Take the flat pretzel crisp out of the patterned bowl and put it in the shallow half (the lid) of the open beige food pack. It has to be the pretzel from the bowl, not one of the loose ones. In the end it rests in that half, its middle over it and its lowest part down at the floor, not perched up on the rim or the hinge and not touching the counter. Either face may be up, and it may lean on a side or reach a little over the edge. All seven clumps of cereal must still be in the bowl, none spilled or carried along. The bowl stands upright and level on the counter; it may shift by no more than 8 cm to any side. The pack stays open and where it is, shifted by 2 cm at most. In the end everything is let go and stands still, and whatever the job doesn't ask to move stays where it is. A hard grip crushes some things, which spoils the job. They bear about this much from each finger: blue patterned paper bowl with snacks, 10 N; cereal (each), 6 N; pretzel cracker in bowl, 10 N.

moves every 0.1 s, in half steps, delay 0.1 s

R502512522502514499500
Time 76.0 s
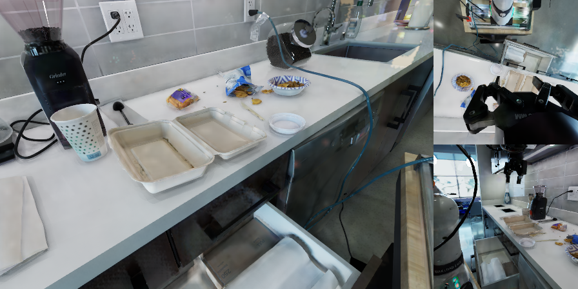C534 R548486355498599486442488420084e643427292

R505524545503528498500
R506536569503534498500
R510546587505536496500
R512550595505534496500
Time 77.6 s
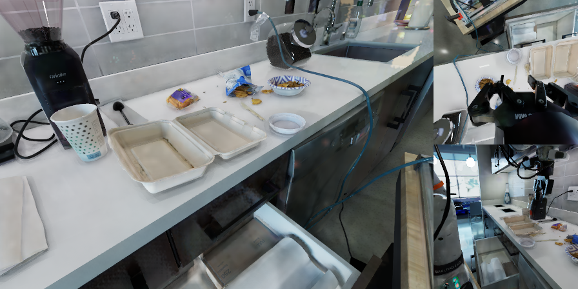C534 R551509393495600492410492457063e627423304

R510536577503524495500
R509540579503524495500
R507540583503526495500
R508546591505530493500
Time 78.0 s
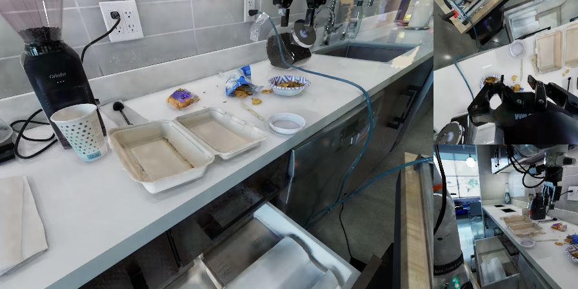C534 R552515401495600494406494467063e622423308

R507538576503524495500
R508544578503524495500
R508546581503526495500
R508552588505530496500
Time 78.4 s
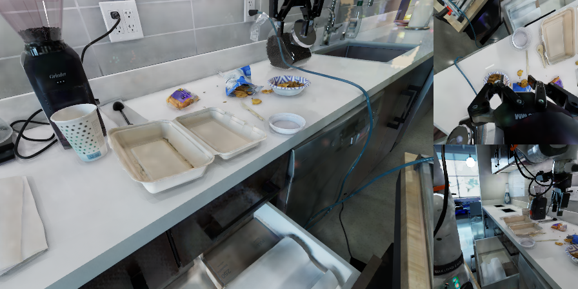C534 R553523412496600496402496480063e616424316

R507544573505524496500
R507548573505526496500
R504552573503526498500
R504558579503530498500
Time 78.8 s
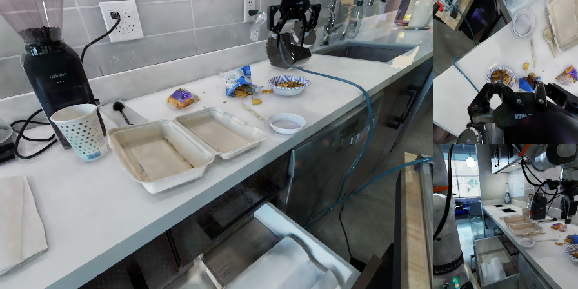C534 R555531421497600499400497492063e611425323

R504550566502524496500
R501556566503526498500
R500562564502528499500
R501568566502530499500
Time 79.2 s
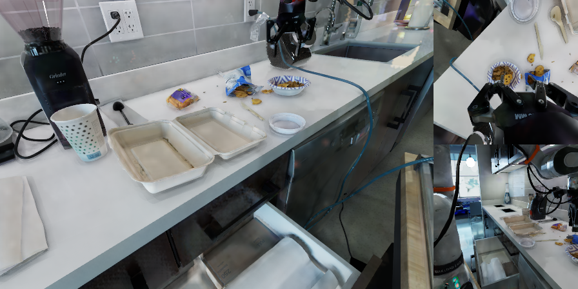C534 R556539429499600500400499503063e606428329

R502558557502524499500
R501556550502526499500
R498550542503528500500
R497544535503528500500
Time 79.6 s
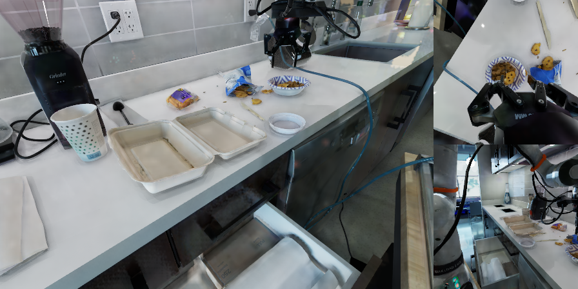C534 R556549435500600501401500515063e602431336

R498538530503526500500
R499532524503526500500
R499526521503526500500
R498520517503524498500
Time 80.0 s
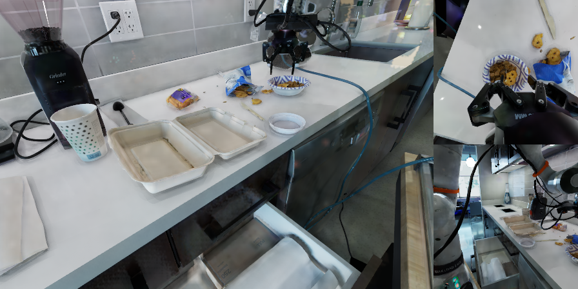C534 R556555438501600503404500527063e599433339

R497518515503524498500
R497514512502520499500
R497514512503518498500
R497514512503516498500
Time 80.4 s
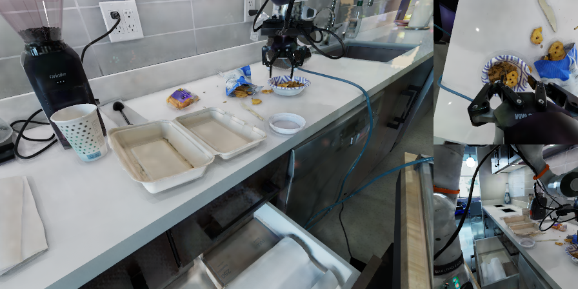C534 R556558439502600503407500537063e597434341

R499510511503512498500
R499506511502508499500
R500502510
R500498510
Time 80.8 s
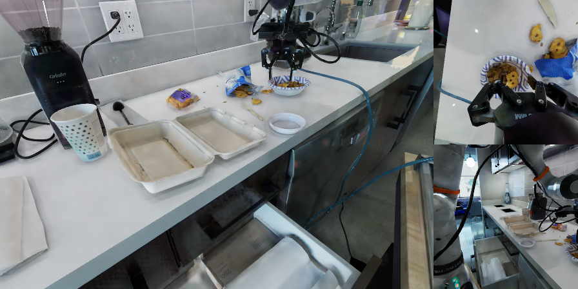C534 R556560439502600504409500541063e596435341

R500498510
R499498508
R498498507
R497500505
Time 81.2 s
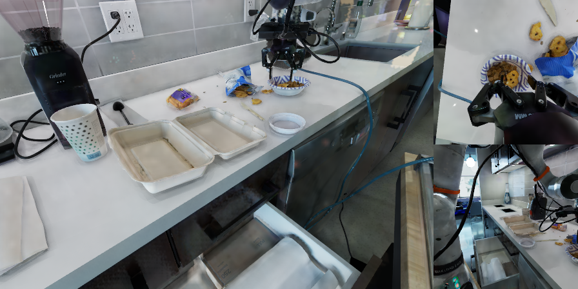C534 R556560440502600504409500542063e596435341

hold
hold
hold
hold
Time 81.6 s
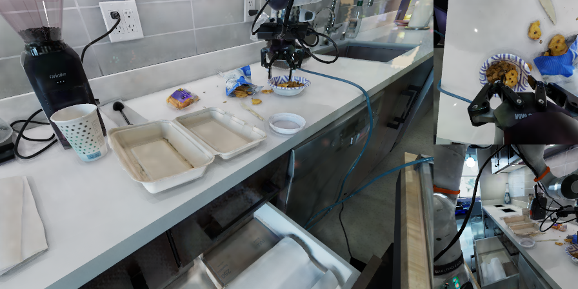C534 R556560440503600505409500542063e596435342

hold
hold
R500510503500500500460
R502524509500500500460
R502530512500500500460
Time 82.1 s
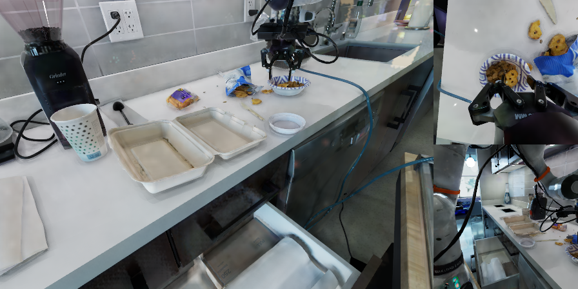C534 R556560440503600504410501543050e595436342

R501532514500498500468
R498528514501498502478
R500524513501498502488
R500518510
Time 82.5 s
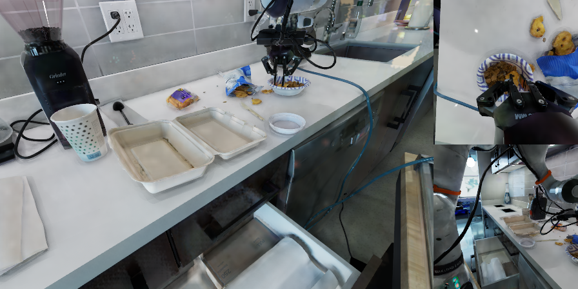C534 R556564441503600504410501543019e594437344

R500516510
R502516509
R502516509
R501514507
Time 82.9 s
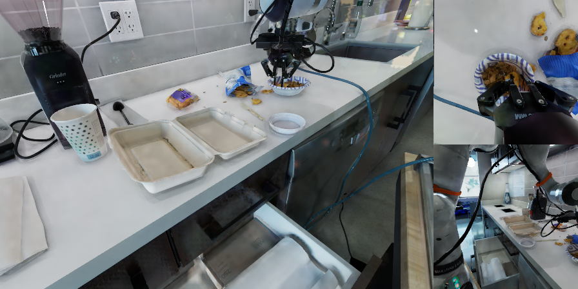C534 R556566442503600504410501544018e593439345

R502514506
R502514506
R502514506
R504512505
R504514505
R504512505
R500500500500500500500
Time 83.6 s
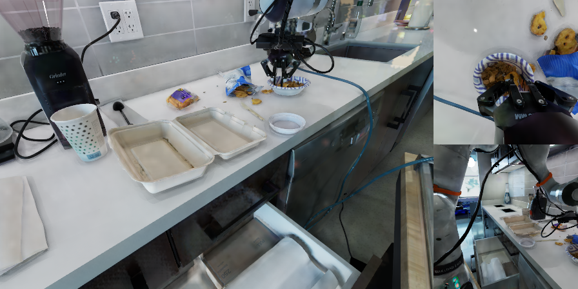C534 R556567442503600504410501543018e593439345

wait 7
R500504500
R501506502500498500500
R504506499500498500506
R507506499500498500506
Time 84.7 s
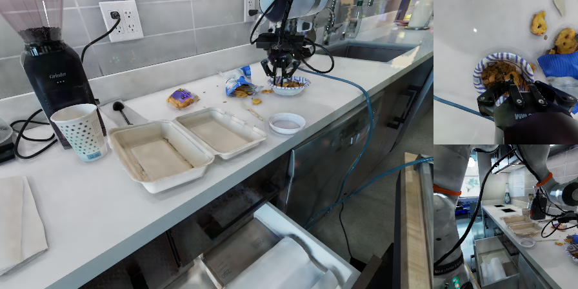C534 R556567442502600504410500543020e593439345

R510506497500498500511
R512506493500496500506
R512506493499496496505
R511508491497496492500
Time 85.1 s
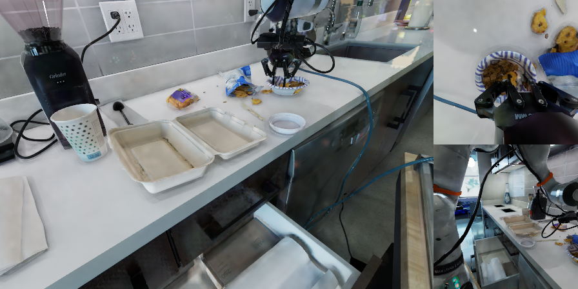C534 R557567443502600504410500544031e593439346

R514508489494496487500
R517508489491498482500
R517510489487500474500
R515510490488500472500
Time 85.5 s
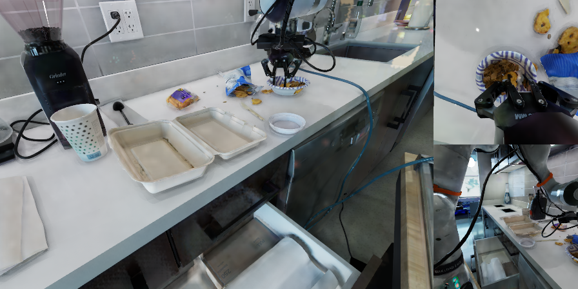C534 R557567442506600503409504542031e592439346

R514510492486500470500
R513510494488502469500
R513510494488502469500
R513510497488502469500
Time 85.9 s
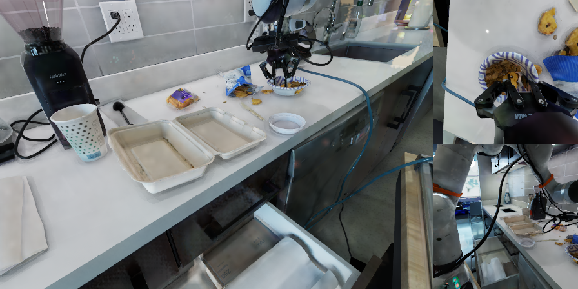C534 R558567441519598496411519541031e588443348

R513506497489502470500
R512502498489502473500
R512500498494500479500
R514498499496500485500
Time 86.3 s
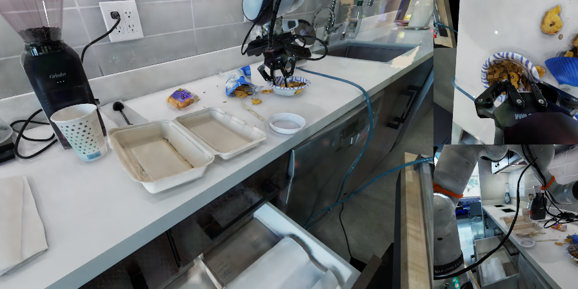C534 R559568440528596491413529541031e585446350

R519498498500500490520
R523496494501500492520
R520504497504500502516
R513510494509500511507
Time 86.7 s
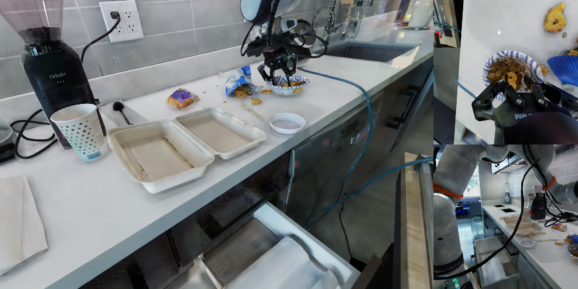C534 R560567441531595490414532540047e584447351

R508510494509498511500
R507508489506498511500
R507508487503500508500
R507506487502500506500
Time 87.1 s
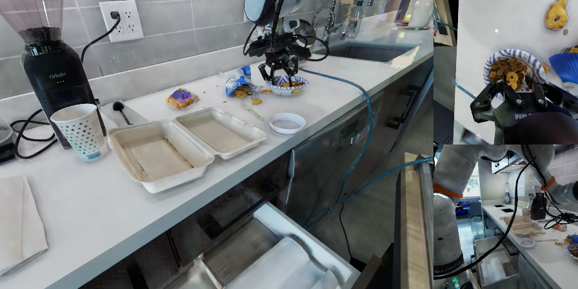C534 R561568442528596493413528541051e585445350

R507506487
R507506487
R507506487
R507506487
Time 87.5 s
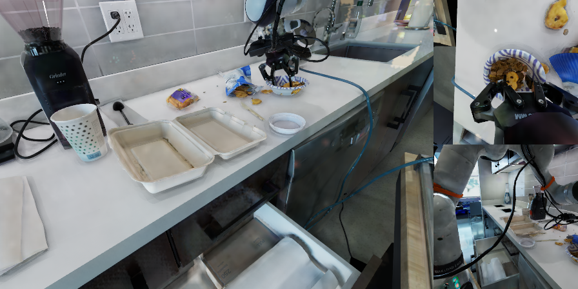C534 R561568442527596494413527542051e586445350

R502500493
R499496498
R499490498
R499482498
R505480496501506507500
R511478494502512509500
R514478492503516510500
R515478490503518510500
R517480486505518509500
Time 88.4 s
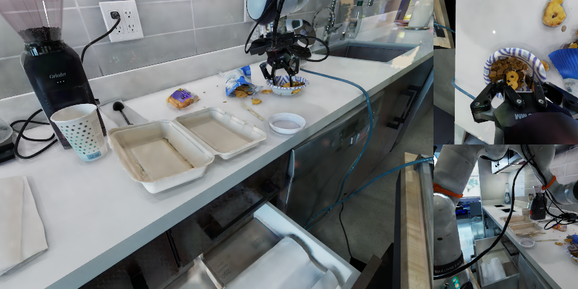C534 R562567442524597493415525547051e586445350

R512480483505512509500
R509482483503508508500
R505482481502506506500
R506482482501504504500
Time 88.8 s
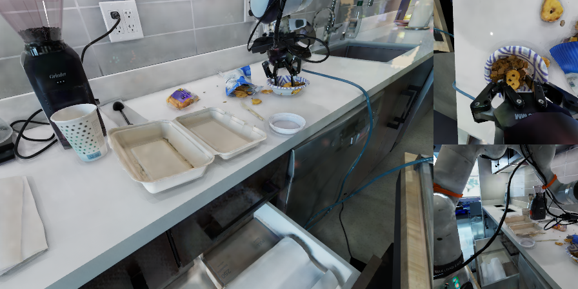C534 R563567443522597493417523551051e588444350

R505482483
R505482483
R503482485
R503486488
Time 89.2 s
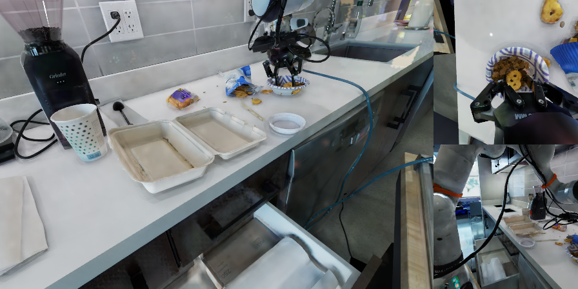C534 R563566442521597493417522552051e588443349

R499490493
R498496497
hold
R497504502
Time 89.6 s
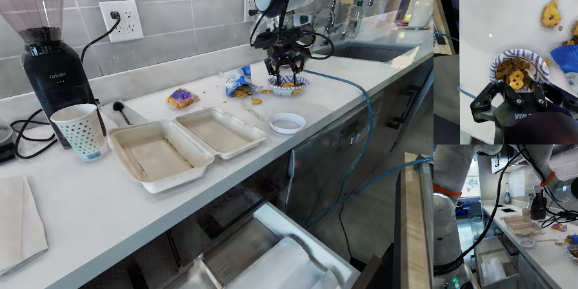C534 R564564440520598493417521552051e590441347

R498506504
R501504504
R502504506
R501504504
R499504506
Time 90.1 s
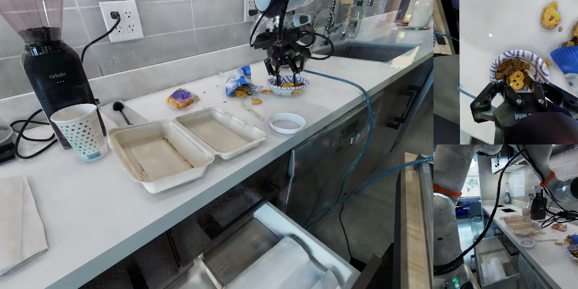C534 R563564440520598493417521552051e589441347

R498504504
R498504504
R498504504
R498502504
R498500504
R498500504
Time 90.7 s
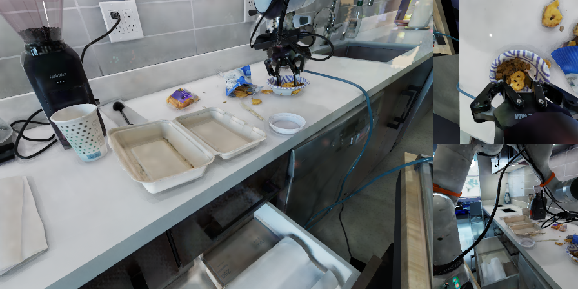C534 R564565440520598493417521552051e589441347

R498498504
R498498504
hold
hold
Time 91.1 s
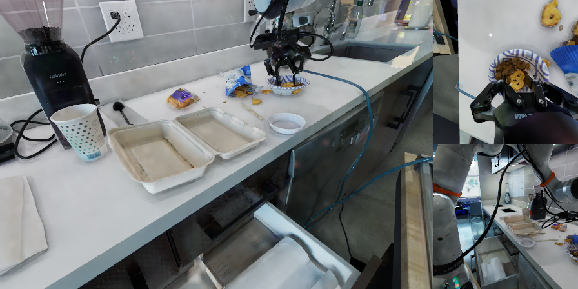C534 R563565441520598493417521552051e589441347

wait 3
R496500501500500503500
R491502505502500506500
R494506505
R495514507
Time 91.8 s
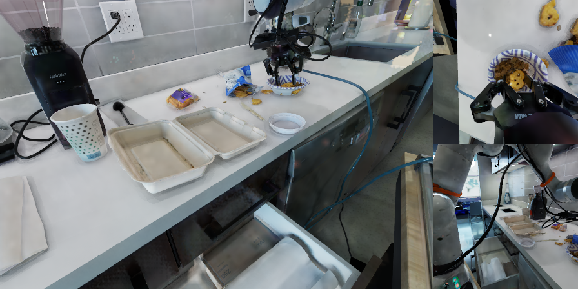C534 R562565441519598493417520552051e589442348

R498520504
R500524503
R501526502
R501522502
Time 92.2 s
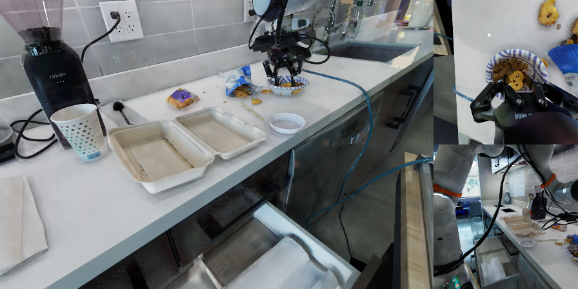C534 R562567441519598494417520553051e588442348

R501516502
R500512500
R500512500
R502512499
R502510499
R502510499
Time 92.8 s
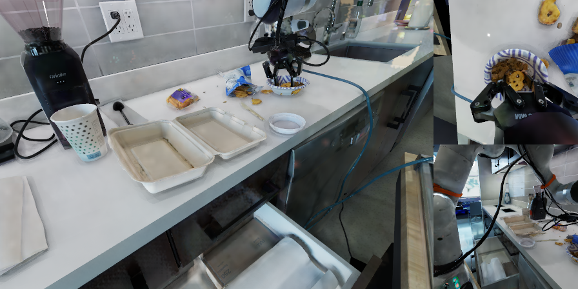C534 R562568442519598494417519553051e588443348

R503508498
R500500500500500500500
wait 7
R500500500500500500491
R500500500500500500491
